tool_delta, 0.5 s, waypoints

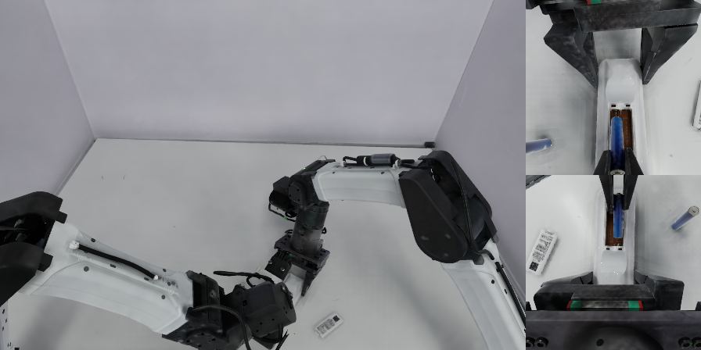R 75 656 405, -20 89 -41, -86 5 51, 50. L 25 622 334, 37 73 58, 84 0 -54, 9. Camera 671, 1 66 76, 100 -2 0

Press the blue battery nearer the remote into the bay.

R501504501500500499489 L491497509501499501492
